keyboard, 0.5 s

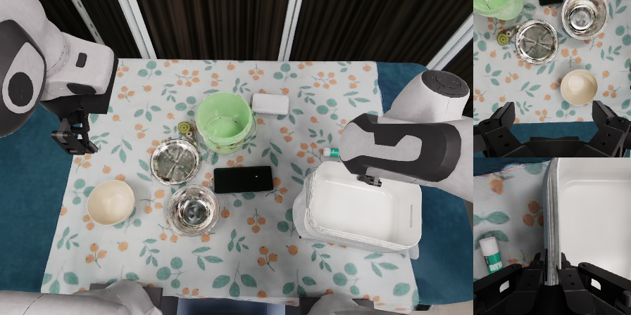R 311 724 243, -2 99 -12, -22 -12 -97, 6. L -253 503 261, -1 100 1, -5 1 -100, 85. Camera 822, 0 93 37, 100 0 0

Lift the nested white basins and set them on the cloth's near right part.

R> x6
